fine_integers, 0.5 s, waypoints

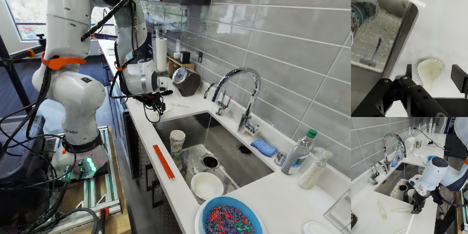R 388 271 200, 24 11 -97, -41 91 0, 59. Camera 105 -601 774, 35 76 -55, 92 -39 5
38775,27069,20049,-6084,28184,778,5859

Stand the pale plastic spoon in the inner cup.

39375,27484,18489,-6214,28159,793,5798
